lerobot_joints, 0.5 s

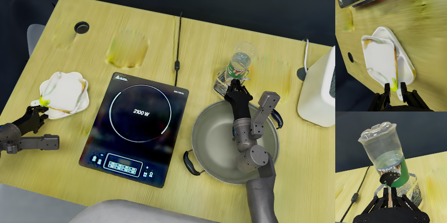R joints 2 9 -20 -81 29 -3 -1, 559 -94 135, 95 29 -11, 25 -91 -32, 6. L joints -26 99 86 -104 2 3 16, 325 489 75, 71 -5 -70, -70 4 -71, 21. Camera 131 21 884, 34 9 -93, 25 -97 0
{"right_j1.pos": 1.7, "right_j2.pos": 9.0, "right_j3.pos": -20.1, "right_j4.pos": -81.4, "right_j5.pos": 28.8, "right_j6.pos": -3.3, "right_j7.pos": -0.9, "right_grip.pos": 8, "left_j1.pos": -25.6, "left_j2.pos": 99.2, "left_j3.pos": 86.4, "left_j4.pos": -104.1, "left_j5.pos": 2.3, "left_j6.pos": 2.7, "left_j7.pos": 15.8, "left_grip.pos": 29}

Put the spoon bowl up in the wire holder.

{"right_j1.pos": 2.5, "right_j2.pos": 9.4, "right_j3.pos": -21.2, "right_j4.pos": -78.7, "right_j5.pos": 29.7, "right_j6.pos": -5.5, "right_j7.pos": -0.6, "right_grip.pos": 0, "left_j1.pos": -25.6, "left_j2.pos": 99.2, "left_j3.pos": 86.4, "left_j4.pos": -104.1, "left_j5.pos": 2.3, "left_j6.pos": 2.7, "left_j7.pos": 15.8, "left_grip.pos": 28}
